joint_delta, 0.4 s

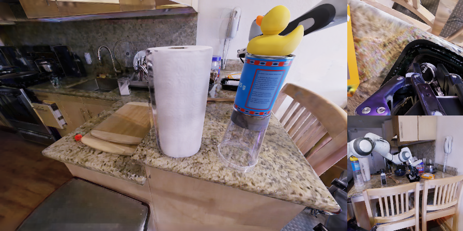R joints -16 37 -5 -80 -17 125 -74, 701 -317 44, 6 -35 -93, -88 42 -21, 29. Camera 328 543 303, 70 -49 -53, -58 -81 -2

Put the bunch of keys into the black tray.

R500509504491496537493489
